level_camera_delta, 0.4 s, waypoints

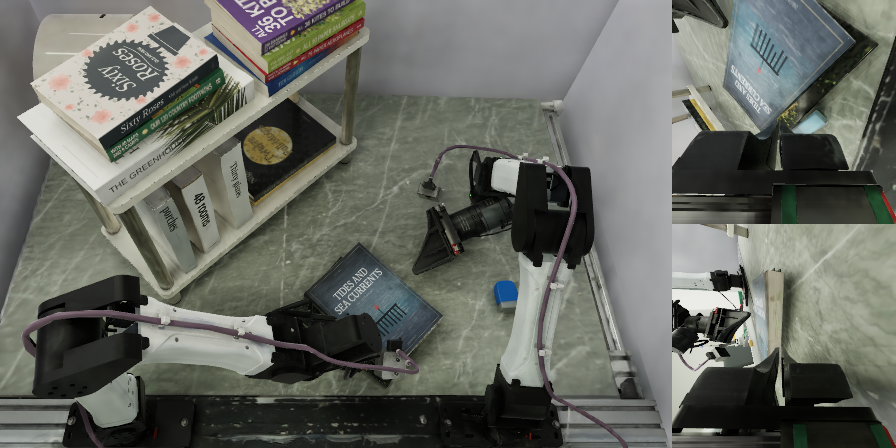R 191 919 465, -88 40 -26, 31 89 34, 0. L 36 898 330, 43 76 49, -7 57 -82, 0. Camera 957, 3 86 52, 100 -4 0

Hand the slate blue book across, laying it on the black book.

R492506492491498498500 L502513491499504499500
